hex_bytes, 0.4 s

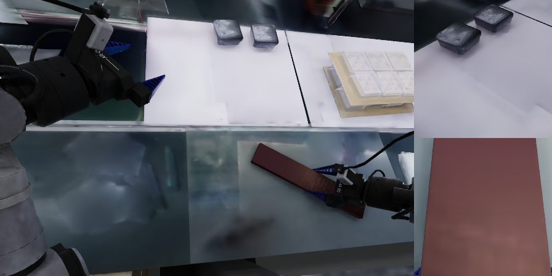R 477 682 144, -63 72 31, 44 -1 90, 77. L -68 389 321, 62 33 71, 75 0 -66, 103. Camera 696, 16 92 37, 99 -17 0

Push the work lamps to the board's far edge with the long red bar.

80880780E7FE80380A00D800800800800800800000
